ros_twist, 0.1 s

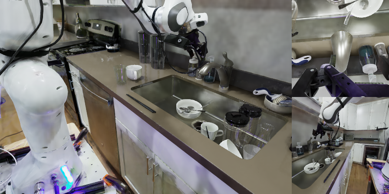R 709 22 219, 51 -5 -86, 12 99 1, 72. Camera -17 -506 467, 53 70 -48, 79 -61 -1

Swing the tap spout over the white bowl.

twist: {linear: {x: 0.021, y: -0.030, z: 0.003}, angular: {x: -0.02, y: -0.06, z: -0.03}}
gripper: {position: 0.072}
